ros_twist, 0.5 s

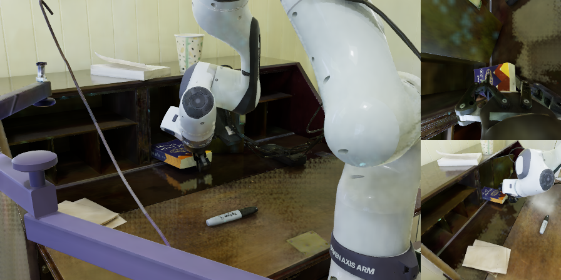R 665 -92 31, 68 -37 -63, -68 -1 -73, 69. Camera -390 557 468, 79 -53 -30, -55 -83 0

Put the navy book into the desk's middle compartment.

twist: {linear: {x: -0.031, y: 0.000, z: -0.001}, angular: {x: 0.00, y: 0.03, z: 0.00}}
gripper: {position: 0.069}
